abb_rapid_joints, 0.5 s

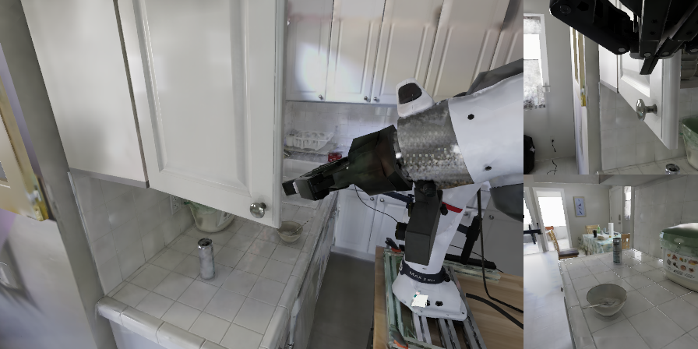R joints -34 -14 103 -87 -49 94 90, 344 505 787, 84 -25 -48, -30 -95 -3, 0. Camera 258 868 956, 32 -87 -37, -94 -35 0
MoveAbsJ [-33.8,-13.9,102.6,-86.7,-48.9,93.7,90.0], vmax, fine, tool0;
g_MoveTo 0.0;

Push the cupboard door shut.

MoveAbsJ [-38.7,-16.5,100.7,-88.4,-49.5,97.2,88.5], vmax, fine, tool0;
